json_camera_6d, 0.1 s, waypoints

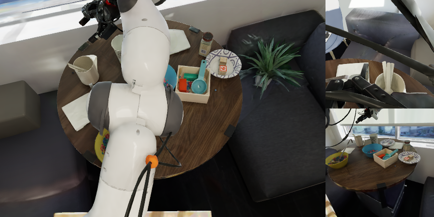R -264 -256 820, -78 59 22, -49 -78 40, 87. Camera 861, 0 -45 -89
{"arm": {"position": [-0.264, -0.256, 0.820], "rotation": [-0.404, -0.205, -0.891, -0.485, -0.778, 0.399], "gripper": 0.087}}

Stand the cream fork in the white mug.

{"arm": {"position": [-0.266, -0.258, 0.800], "rotation": [-0.377, -0.215, -0.901, -0.499, -0.773, 0.393], "gripper": 0.088}}
